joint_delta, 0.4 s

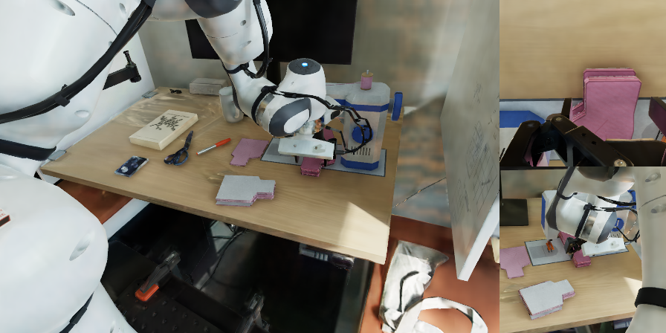R joints 4 49 -3 -104 28 169 -37, 689 -2 36, 27 6 -96, -21 98 0, 81. Camera -14 -303 610, 64 48 -60, 53 -84 -11

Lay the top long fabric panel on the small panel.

R500496500495500501499454
